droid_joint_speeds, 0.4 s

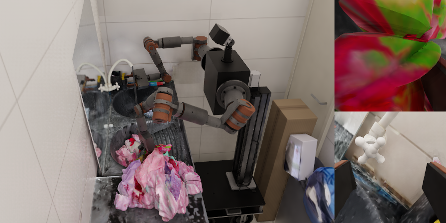R joints 0 85 -86 -113 -12 115 139, 545 -391 89, 95 31 4, 23 -79 57, 61. L joints -29 73 52 -97 -130 57 -81, 422 258 -28, -18 10 -98, 32 -94 -16, 48. Camera 454 1498 1103, -9 -82 -56, -99 10 0

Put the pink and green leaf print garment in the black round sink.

[0.00, 0.00, 0.00, 0.00, 0.00, 0.00, 0.00, 0.15, -0.42, -0.12, -0.19, -0.21, -0.05, 0.14, 0.08, 0.93]
